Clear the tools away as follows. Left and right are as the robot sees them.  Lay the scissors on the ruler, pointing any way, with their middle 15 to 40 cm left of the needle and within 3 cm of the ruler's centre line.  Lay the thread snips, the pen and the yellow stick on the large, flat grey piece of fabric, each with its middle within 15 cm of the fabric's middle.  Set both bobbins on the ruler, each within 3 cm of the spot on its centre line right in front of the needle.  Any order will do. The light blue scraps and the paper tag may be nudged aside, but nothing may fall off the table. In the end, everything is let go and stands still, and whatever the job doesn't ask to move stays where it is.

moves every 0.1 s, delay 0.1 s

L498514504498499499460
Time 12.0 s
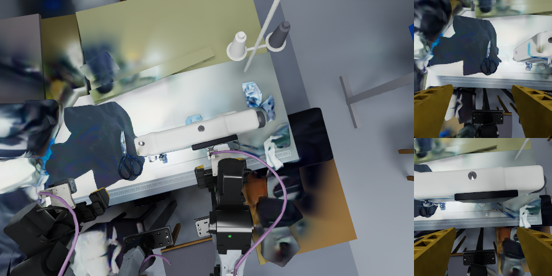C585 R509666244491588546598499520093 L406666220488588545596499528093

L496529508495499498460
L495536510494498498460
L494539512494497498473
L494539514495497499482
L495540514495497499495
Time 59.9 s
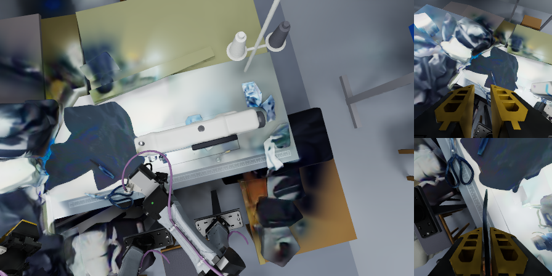C585 R443708223464593501517506598007 L377641205455570555577500564022

R447486528511513509494
R446486531512514510494
R457483528511512510494
R457483530511512511494
R455484534511512512494
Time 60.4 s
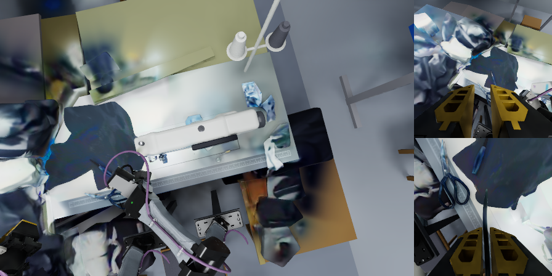C585 R429712226463593508525501597007 L377641205455570555577500564022

R448487538512512512494
R456486532511510511494
R457485533511511512494
R456484536511512513494
R449485540512513514494
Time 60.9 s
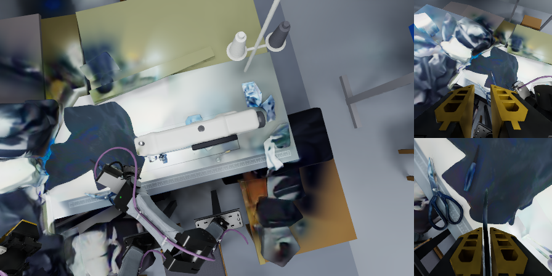C585 R417716233462591516533497594007 L377641205455570555577500564022

R457484534511511513494
R458485534511512513494
R456485536512513514494
R449486541513514516494
R458485535512512514494
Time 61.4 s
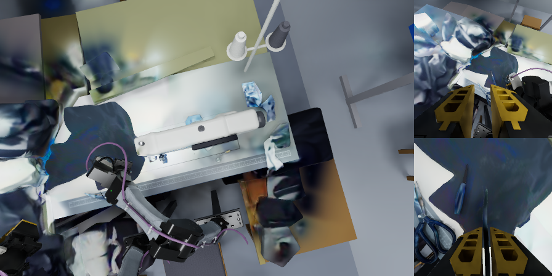C585 R405722241460588526543493590007 L377641205455570555577500564022

R458485536512512515494
R456483538513513516494
R454482538513513516494
R456486536513513516494
R459486535512513516494
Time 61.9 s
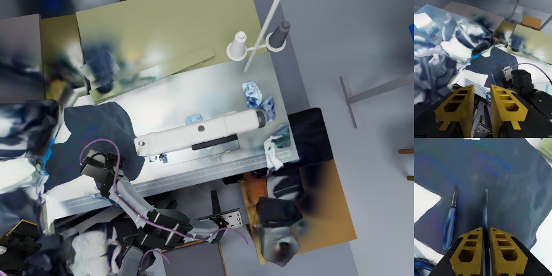C585 R394729248458584535552490585007 L377641205455570555577500564022

R467481530511511515494
R472483527510509514494
R477485524509508513494
R478483522509507513494
R480486519508506512494
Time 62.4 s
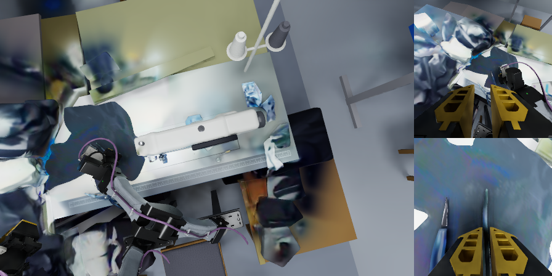C585 R389734252457580541557489581007 L377641205455570555577500564022

R482485517508505511494
R484489515507504510494
R486491514506504509494
R488491513506504508494
R490493512505504507494
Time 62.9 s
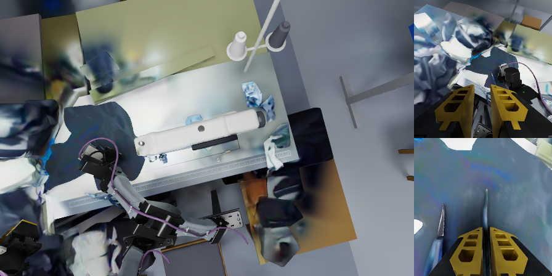C585 R386735254454578543558489581007 L377641205455570555577500564022

R491496511505504507494
R492498511505504506494
R493499510504504506494
R494498510504504505514
R495498509504504504512
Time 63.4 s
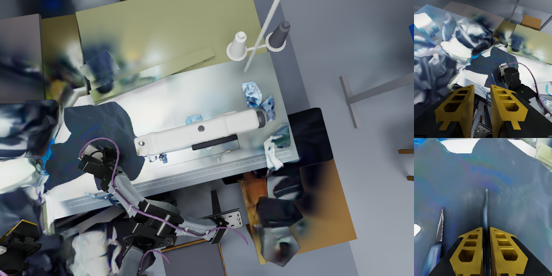C585 R385736254453576544558489580009 L377641205455570555577500564022

R496497508503504504509
R495495508503504505500
R495495508503504505500
R495495508503504505500
R495495508503503504500
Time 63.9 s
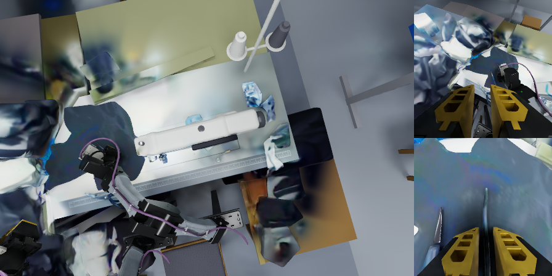C585 R385737255453575545560489580018 L377641205455570555577500564022

R497495506503503503500
R498496504502502502500
R498496503
R498496501
R498497501
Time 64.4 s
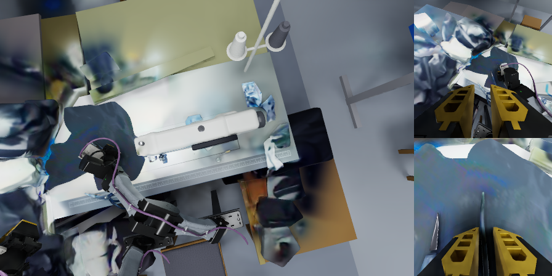C585 R385736256452573548562489578018 L377641205455570555577500564022

R498497500
R498497500
R499497500
R499497500
R499497501
R499497501
R499497501
R499497501
R499497501
R499498501
R499498501
R499498501
R499498500
R499498500
R499498500
R499498500
R499498500
R499498500
R499498500
R504478497
R510458494
R524450487499499500526
R536442480498498500526
R545450475497497500514
R548469473496497497500
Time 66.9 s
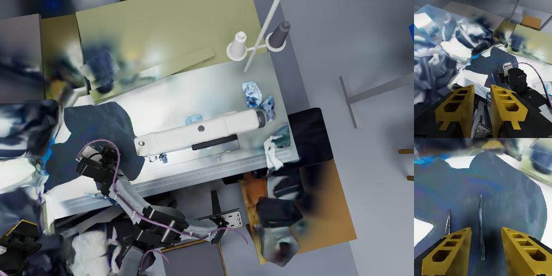C585 R390721252450572549562490578043 L377641205455570555577500564022

R542489475495497495500
R545500475494497493500
R547500474493497494500
R547496476494497495500
R547490477495497496500
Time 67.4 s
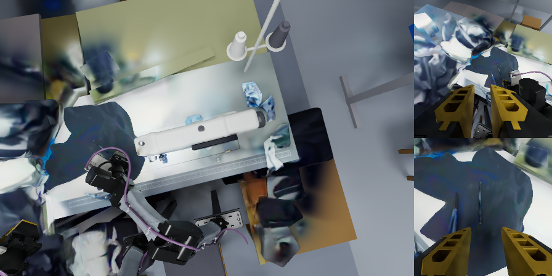C585 R404718244452576544559491580043 L377641205455570555577500564022

R547491476495497497500
R548496475495497496500
R550500474495498496500
R550502473495498496500
R549503473495498496500
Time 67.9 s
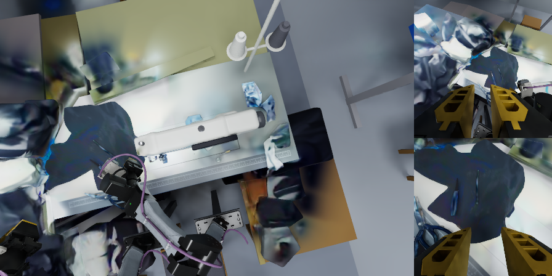C585 R419715237453577542559492581043 L377641205455570555577500564022

R550503474495498496500
R551504474495498496500
R549507475495498496500
R550509476495499496500
R551511476495500496500
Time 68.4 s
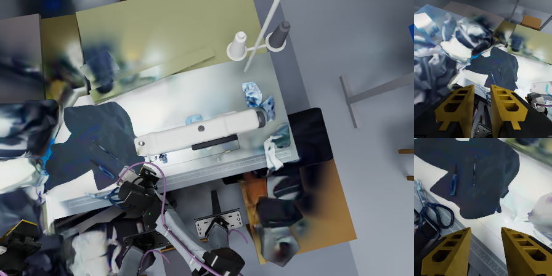C585 R434713230453578541559493581043 L377641205455570555577500564022

R548512477495500496500
R549513479495501496500
R550514481495502497500
R549516483495503497500
R550517488495505497500
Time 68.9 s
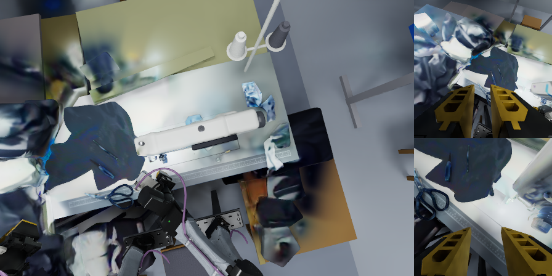C585 R450714226455579542563494578043 L377641205455570555577500564022

R550518492494506497500
R548519494494506497500
R548520496494507498500
R547520497494508498500
R539519495494506498500
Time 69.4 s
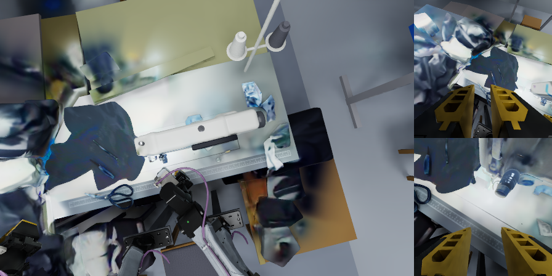C585 R467716230461579547573496568043 L377641205455570555577500564022

R538518496495507499500
R539518497495508500500
R533517495495507500500
R533516496496507500500
R534516496496508500500
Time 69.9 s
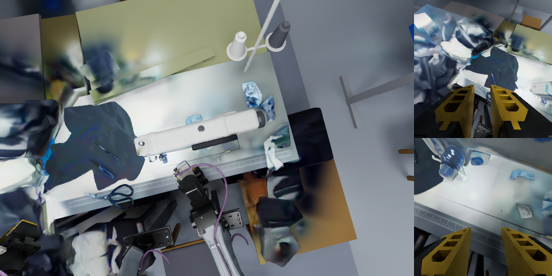C585 R481719235468579552583496556043 L377641205455570555577500564022

R529515494496507501500
R531515496497508501500
R532515497497508502500
R526514496497506502500
R527514500498507502500
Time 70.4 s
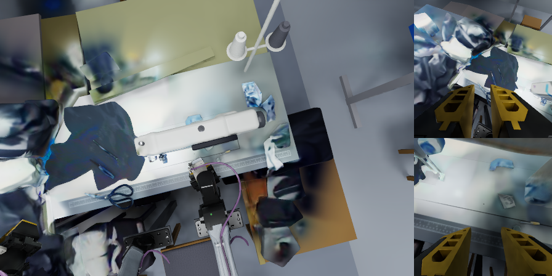C585 R496721238478580555592498539043 L377641205455570555577500564022

R525514502498506502500
R525516503498506502500
R522518502497506501500
R515517501498503502500
R512516500498502502500
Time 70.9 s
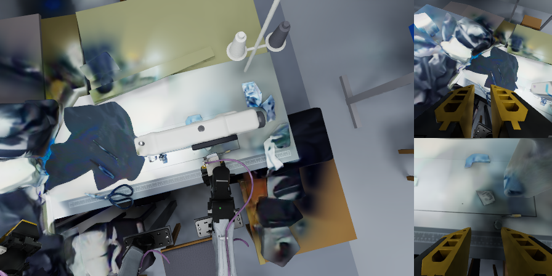C585 R506724242485581556596498529043 L377641205455570555577500564022

R510514499499502502500
R507513498
R505512496499500502500
R505513495498500502500
R504513494498500502500
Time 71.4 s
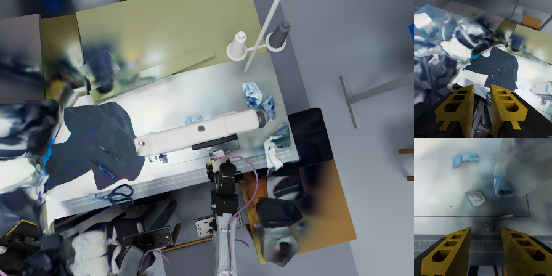C585 R511726245488581557597498524043 L377641205455570555577500564022

R504513495498500502500
R503512494
R500511493498499502500
R498509492498499502500
R497508491498499502500
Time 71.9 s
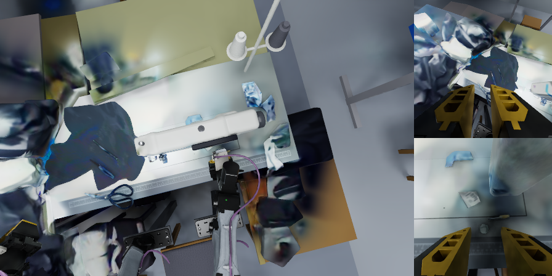C585 R513727246489581557598498522043 L377641205455570555577500564022

R497509491498499502500
R497509491498499502500
R497508492498499502500
R498504494
R499501497
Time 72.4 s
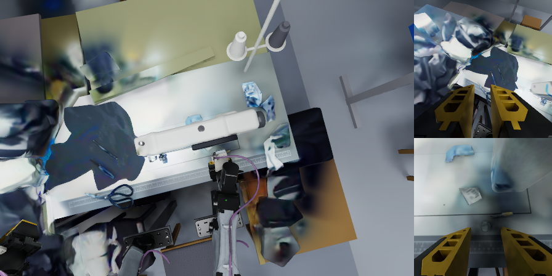C585 R512729244488582556597499523043 L377641205455570555577500564022

hold
hold
hold
R500498500
hold
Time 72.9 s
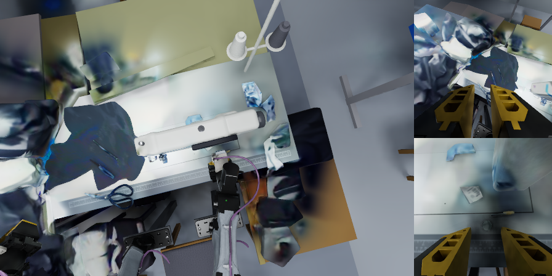C585 R512730244487582556597500523043 L377641205455570555577500564022

hold
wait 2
R500508501
R500513502
R500517503
R500514504
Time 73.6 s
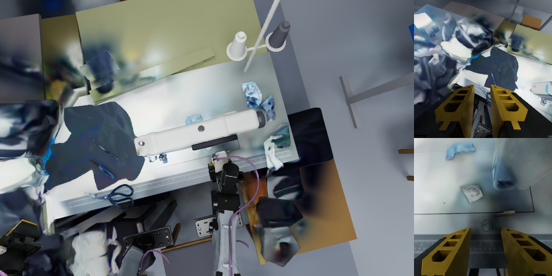C585 R512732243487582555597500523043 L377641205455570555577500564022

R501511506
R501508507
R500510506
R500511505
R500511505
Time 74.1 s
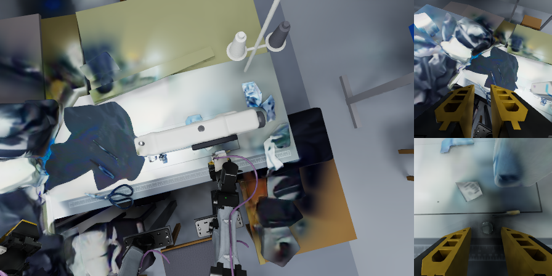C585 R512736244487582555597500523043 L377641205455570555577500564022

R500510505
R500507504
R500505503
R500503503
R500504502
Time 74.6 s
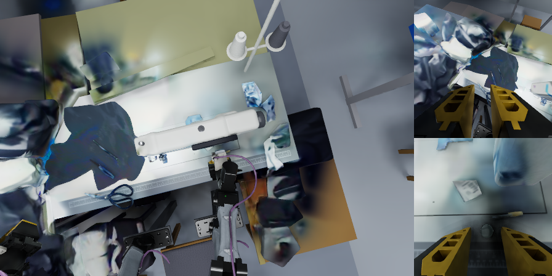C585 R512737245487582556597500523043 L377641205455570555577500564022

R500504501
R500504501
R500504500
R500502501
hold
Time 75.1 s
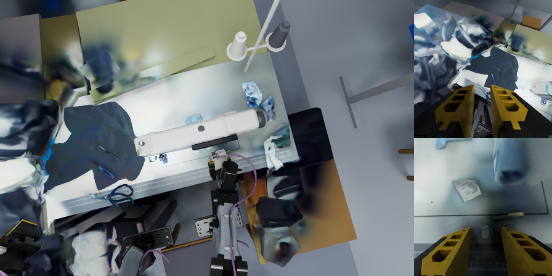C585 R512738245487582556597500523043 L377641205455570555577500564022

R500501500500500500460
R500500500500500500460
R500500500500500500478
R500500499500500500483
R500500499500500500483
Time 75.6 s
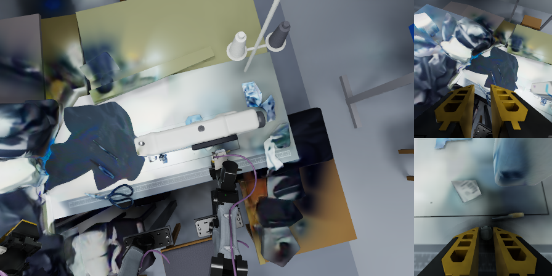C585 R512738245487582556597500523018 L377641205455570555577500564022

R500500499500500500483
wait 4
R500489498
R500479496
R492472489
R485469486500501499490
R476475486
R472483486496504499490
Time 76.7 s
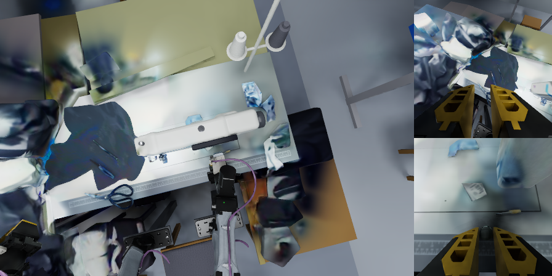C585 R507731241485580558596499526018 L377641205455570555577500564022

R472489488495506499490
R475491491495508499490
R475488495498508499490
R474486498499509499490
R472486498500508499490
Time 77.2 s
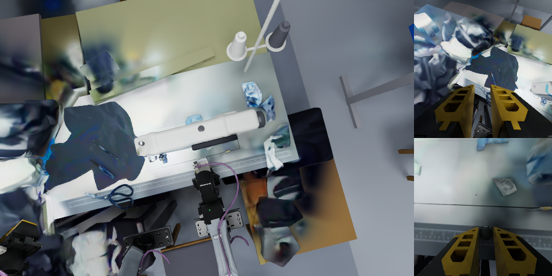C585 R492731235484584552596500529018 L377641205455570555577500564022

R471487498500508499490
R472489496500509499490
R471489494500509499490
R470489493501509499490
R470488492502509499490
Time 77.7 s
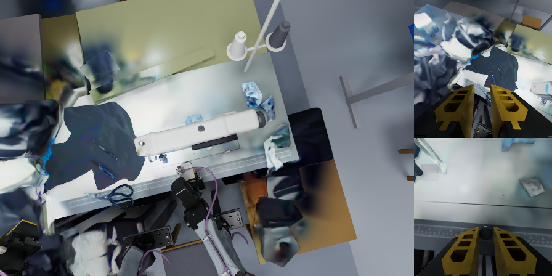C585 R477729230483585550595501531018 L377641205455570555577500564022

R473489492503509499490
R475489493504509499490
R479489494504509499490
R481489495505508499490
R484490496505508500490
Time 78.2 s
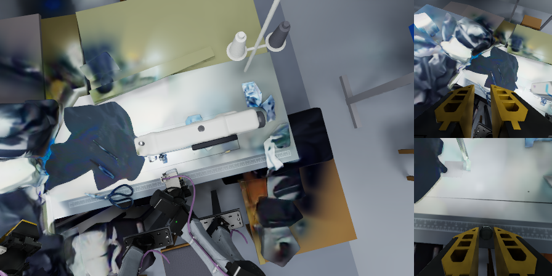C585 R464729223483584551595501530018 L377641205455570555577500564022

R485491497505507499490
R489496499505507499490
R491500501505507499490
R495504504504506499490
R496506507505506500490
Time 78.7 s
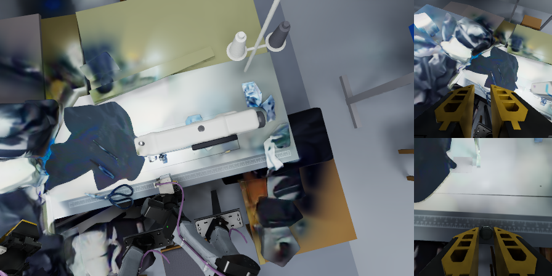C585 R459731220485584552596499528018 L377641205455570555577500564022

R497502508505505501490
R499504507505504500490
R501506506504503499490
R503508505504503499490
R503508504504503499490
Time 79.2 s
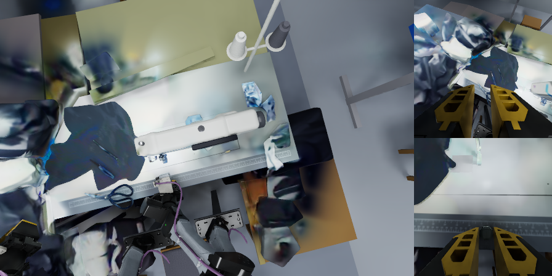C585 R458734220485583553596500527018 L377641205455570555577500564022

R502507505504503499490
R501507505504503499490
R501506505503503499490
R502503505503503499490
R502501505503503498490
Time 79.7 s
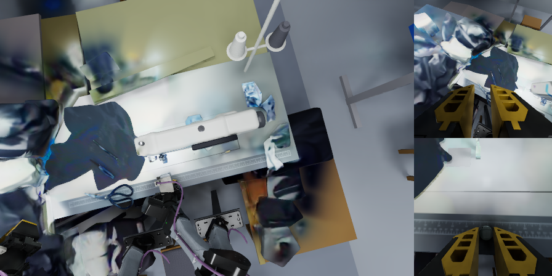C585 R458737220485583554596501526018 L377641205455570555577500564022

R503500504503503498514
R504500504503503498509
R504499504503503498507
R504499504503503498500
R503499503503502498500
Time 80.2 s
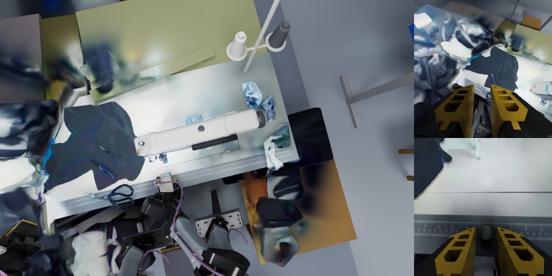C585 R458737221485582555597501525027 L377641205455570555577500564022

R502499502502501498500
R501499501
hold
hold
hold
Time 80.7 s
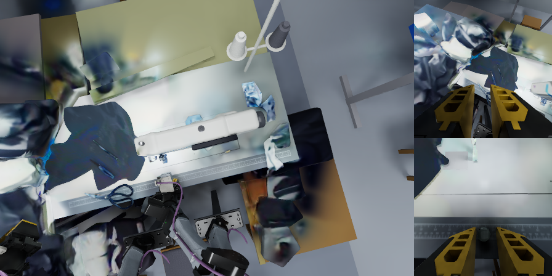C585 R459737222487581557597499524027 L377641205455570555577500564022

hold
R500487500
R500474500
R510464507498500501509
R519456513497500503509
R532465515494500501506
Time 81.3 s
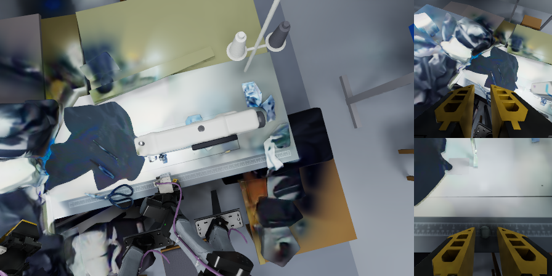C585 R461729224487581557597500522035 L377641205455570555577500564022

R538477513491499499500
R538488507489496498500
R536490505489495499500
R533489503490495500500
R531489502491495501500
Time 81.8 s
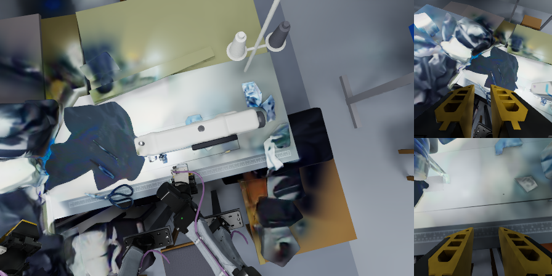C585 R479724231494586550599499514036 L377641205455570555577500564022

R530489501492495502500
R529488501493495503500
R528487501494495504500
R527487501495495504500
R526486501497496505500
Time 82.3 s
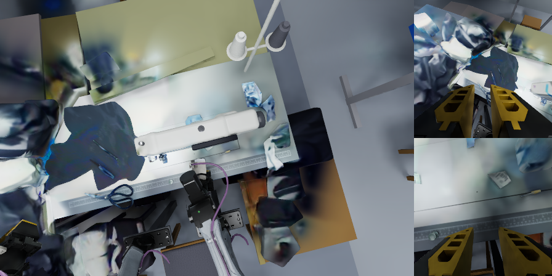C585 R495723233497591542600499508036 L377641205455570555577500564022

R525486502497496505500
R525485504498496505500
R525484506499496506500
R525485507500495506500
R525488507500495506500
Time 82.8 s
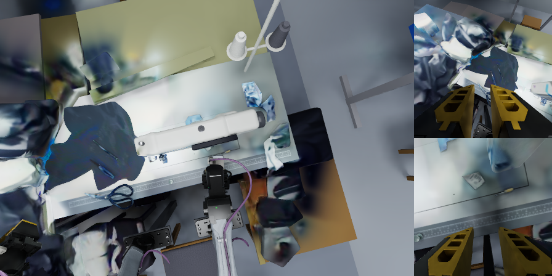C585 R511721234499592538600501501036 L377641205455570555577500564022

R526488509500495506500
R528487511501495506500
R529486514503494507500
R530486515504494507500
R518487512504493506500
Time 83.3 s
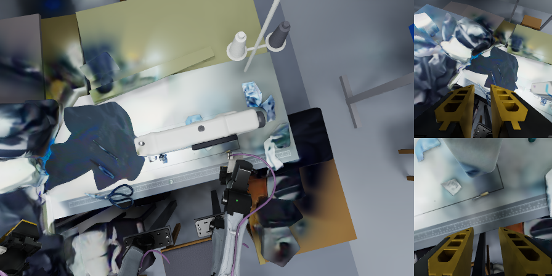C585 R527719238498593536600504495036 L377641205455570555577500564022

R517487515505492506500
R520488518506492507500
R525488520506493507500
R529489522508493507500
R528488525509491507500
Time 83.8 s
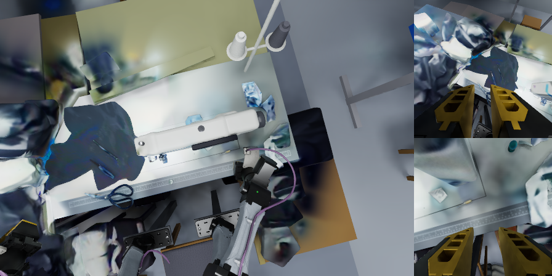C585 R540718243495593536600507496036 L377641205455570555577500564022

R526488525510491507500
R526489527511491507500
R526490528512490507500
R523490526512490506500
R523492529512489506500
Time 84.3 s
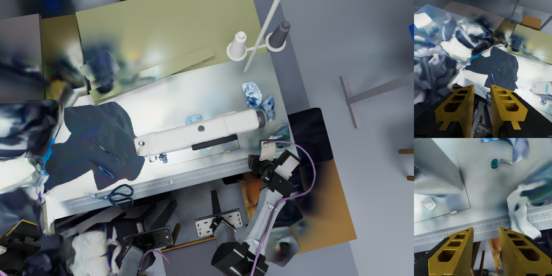C585 R554719251489591541599512500036 L377641205455570555577500564022

R522493532513488506500
R517493529512489506500
R511497532512486506500
R507500537513484506500
R504498534512486506500
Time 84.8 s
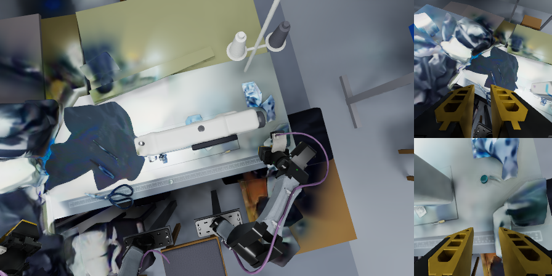C585 R563721262482587545598514512036 L377641205455570555577500564022

R496502535512484506500
R491502537512482505500
R490502540512482504500
R488499530511485504500
R486498525510487505500
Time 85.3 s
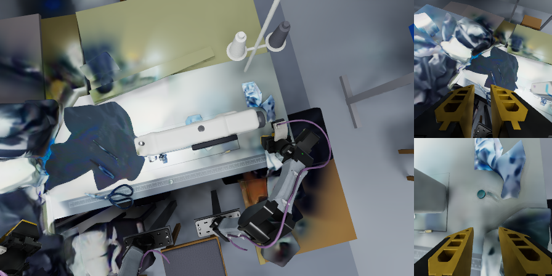C585 R564727273473585546595515527036 L377641205455570555577500564022

R489496523510488505500
R490497525510489504500
R488499522509489505500
R487498519508490505500
R490496518509491505500
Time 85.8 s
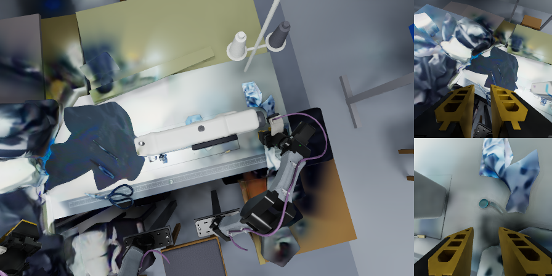C585 R562730278469583546592515536036 L377641205455570555577500564022

R490495516508492505500
R490495516508492505500
R490495516508492505500
R490495515508493505500
R491494511507494505500
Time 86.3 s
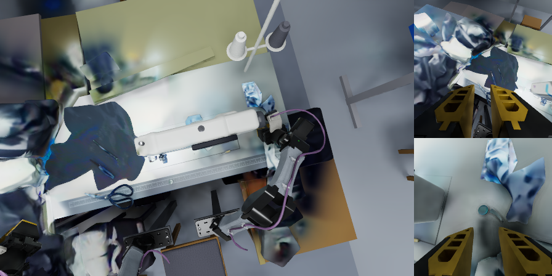C585 R561732281467583546590514541036 L377641205455570555577500564022

R492492510507495505500
R493491510507496505500
R493491509507496505500
R493492509507496506500
R493492509507496506500
R494493508506496505500
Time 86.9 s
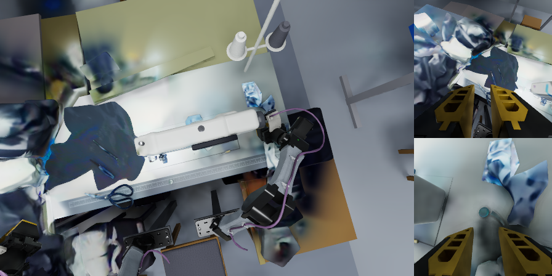C585 R560731283465581547589514543036 L377641205455570555577500564022

R495494505504497504500
R496496502503498503500
R497498500
R498500499
R499501498
